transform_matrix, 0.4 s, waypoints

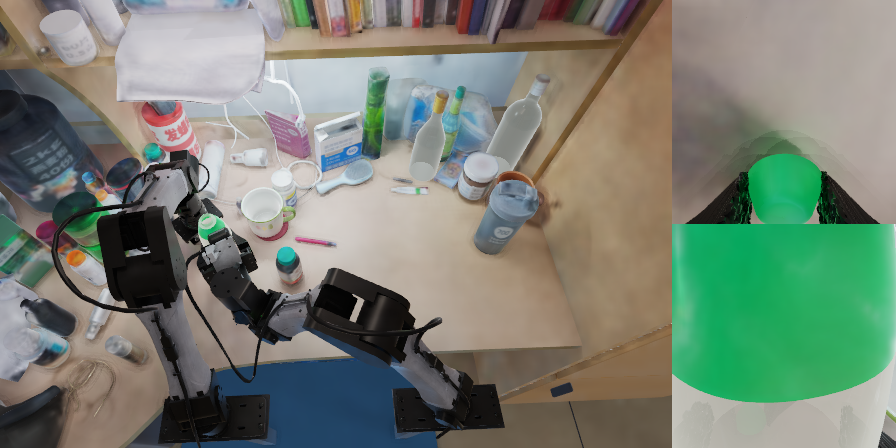R 333 227 134, 90 42 -11, 43 -90 2, 60. L 402 289 25, 1 1 -100, 67 -74 0, 34. Camera -88 -14 897, 51 -1 -86, -4 -100 -1
right matrix: 0.093 0.429 0.898 0.333 0.069 -0.903 0.424 0.227 0.993 0.022 -0.114 0.134; gripper: 0.060
left matrix: 0.743 0.670 0.006 0.402 0.670 -0.743 0.010 0.289 0.011 -0.003 -1.000 0.025; gripper: 0.034

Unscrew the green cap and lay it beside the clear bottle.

right matrix: 0.089 0.417 0.904 0.332 0.055 -0.909 0.414 0.222 0.994 0.013 -0.104 0.131; gripper: 0.040
left matrix: 0.754 0.657 -0.006 0.397 0.656 -0.754 -0.009 0.286 -0.010 0.003 -1.000 0.016; gripper: 0.017
